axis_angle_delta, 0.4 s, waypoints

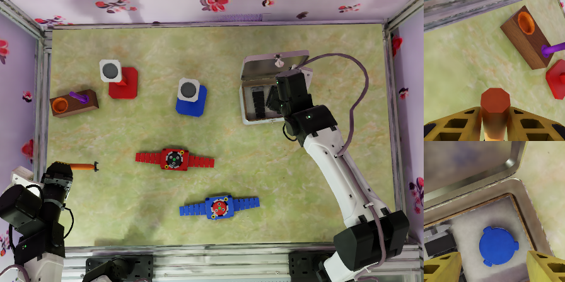R 504 -197 94, 48 -11 -87, -27 -96 -3, 50. L 311 437 119, 69 20 -69, 68 -50 54, 18. Camera 307 20 862, 9 0 -100, -2 -100 0

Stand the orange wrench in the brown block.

right position: 0.1 0.1 0.2; rotation: 0.28 -0.89 0.35 0.5; gripper: 5.0
left position: 5.3 1.9 4.3; rotation: 0.73 -0.37 -0.57 24.9; gripper: 0.4
